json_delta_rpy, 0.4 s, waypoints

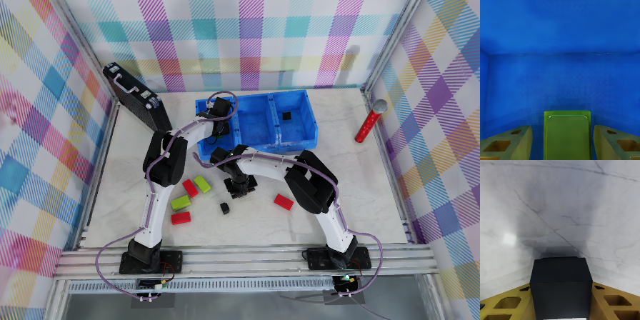R 234 5 19, -3 -4 -100, 36 -93 2, 31. L 534 105 16, 56 6 -83, 9 -100 -1, 45. Camera -156 3 957, 49 1 -87, -2 -100 -2

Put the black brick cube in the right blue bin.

{"right": {"position": {"x": 5.1, "y": -4.4, "z": 122.1}, "rotation": {"roll": 14.2, "pitch": -11.4, "yaw": -1.3}, "grip": 0.00}, "left": {"position": {"x": -1.5, "y": -2.8, "z": 124.3}, "rotation": {"roll": -2.7, "pitch": -8.2, "yaw": -0.2}}}
